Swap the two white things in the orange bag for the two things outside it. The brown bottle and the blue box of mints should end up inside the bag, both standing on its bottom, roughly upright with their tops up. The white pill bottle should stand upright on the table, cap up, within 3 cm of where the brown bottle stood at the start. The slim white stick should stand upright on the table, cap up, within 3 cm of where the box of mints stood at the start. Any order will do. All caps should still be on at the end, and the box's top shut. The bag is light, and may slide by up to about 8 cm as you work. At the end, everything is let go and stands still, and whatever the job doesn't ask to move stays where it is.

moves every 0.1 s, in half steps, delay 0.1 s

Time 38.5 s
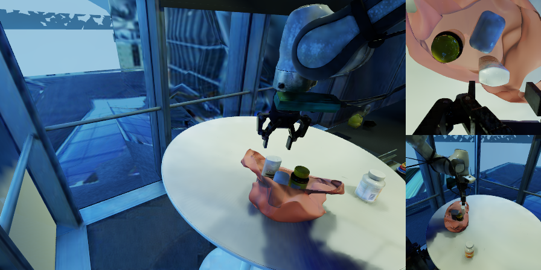C528 R558579373500600499400500507072e623457292

R497570505500508500500
R497580505503508501500
R496582508503508503500
R498564507505506503500
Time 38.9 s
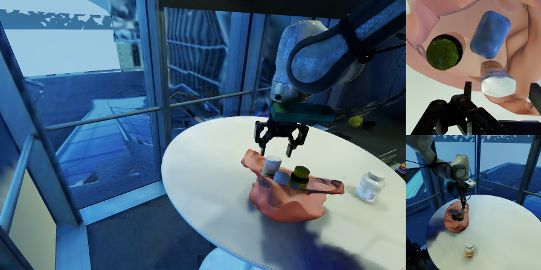C528 R558589372501600498400501508072e621459295

R497546505505506503500
R501524504505506503500
R503508501505506503500
R503500501507506502500
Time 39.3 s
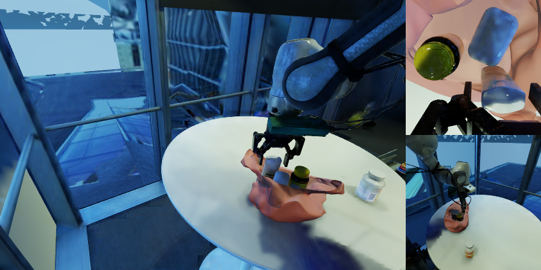C528 R558594372501600497400502508072e619462298

R503500501507506502500
R503500501507506502500
R503500501505504503500
R503500501505504503500
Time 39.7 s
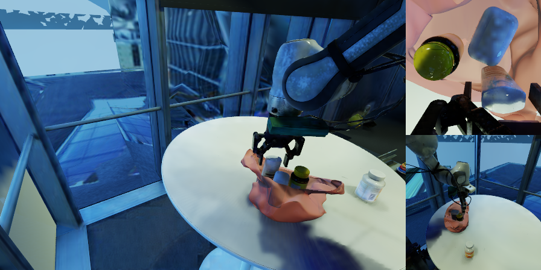C528 R558594373501600497400502509072e619462298

R503500501505504503460
R504500499505504503460
R506500498504504501460
R505498496502502499460
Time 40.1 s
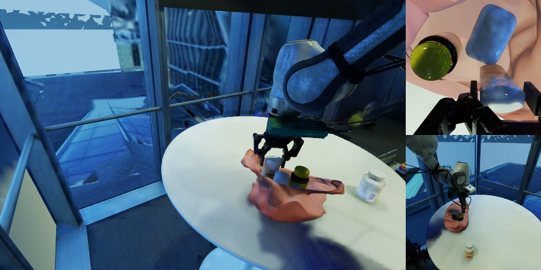C528 R558595373500600499401500510050e619462298

R505480488502500499460
R502464479500500500460
R500424481500500500460
R499388484500500500460
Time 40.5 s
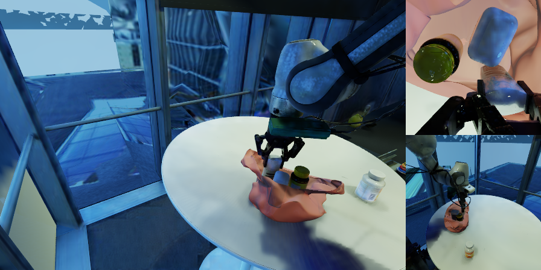C528 R559593372500600500401500511044e620460296

R500348487
R501320489
R523334499
R545360511
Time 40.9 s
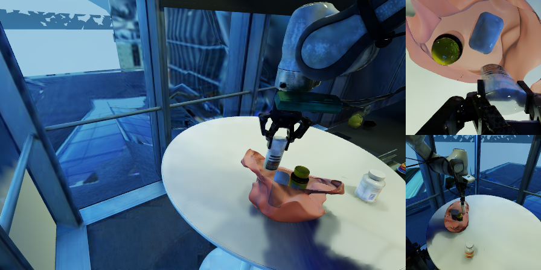C528 R559574372499600502401499511044e626454289

R593424529
R632478546493498498490
R662520554493496498490
R674540552492494501490
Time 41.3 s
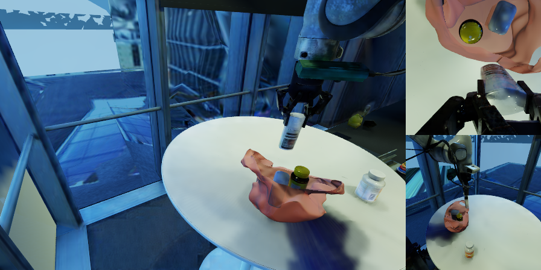C528 R576562379501600502401501513044e633450283

R670544553494494502490
R664540553497494503490
R657538557499494504490
R652538561499494504490
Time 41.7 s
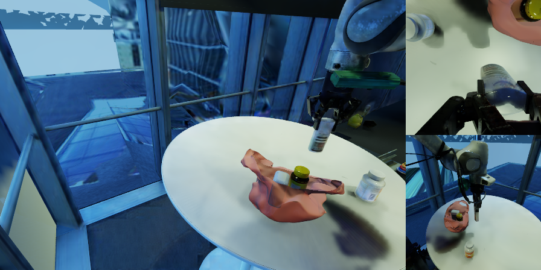C528 R601568386502600500401502513044e638450286

R652540569499494504490
R652546576497494505490
R651550578497494505490
R651554584497494505490
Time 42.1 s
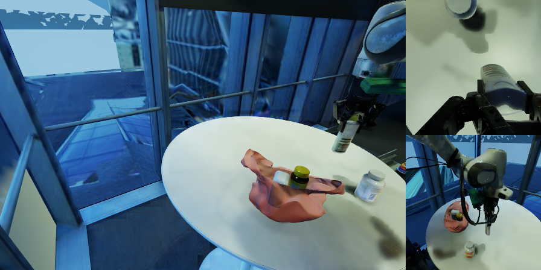C528 R627573394503600500401502513044e642451290

R618574576499496504490
R589596568499496504490
R541598550499494504490
R510592539499494504490
